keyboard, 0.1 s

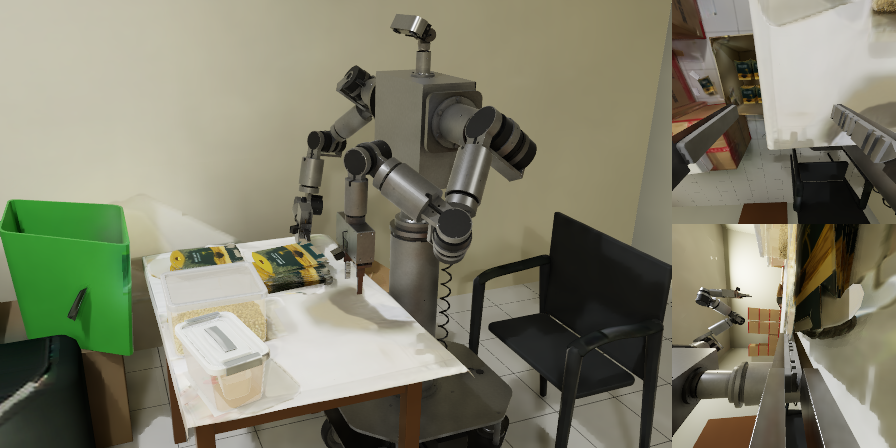R -96 830 2111, 18 12 -98, -13 99 10, 1. L 41 657 1406, -2 100 0, -31 -1 95, 78. Camera 908, 0 34 94, 100 0 0

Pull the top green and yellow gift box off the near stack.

R> a1 w2 x1 L> x1
